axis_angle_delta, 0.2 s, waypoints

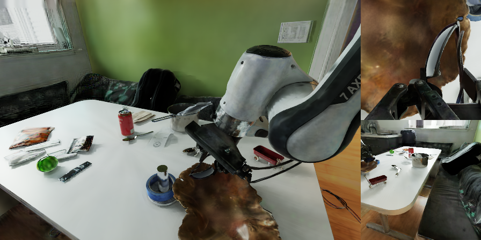R 511 250 91, 34 1 -94, 94 8 34, 51. Camera 242 568 439, 71 -56 -43, -63 -77 -3

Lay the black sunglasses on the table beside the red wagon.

position: -2.1 -4.2 4.4; rotation: -0.09 0.55 0.83 7.0; gripper: 1.1
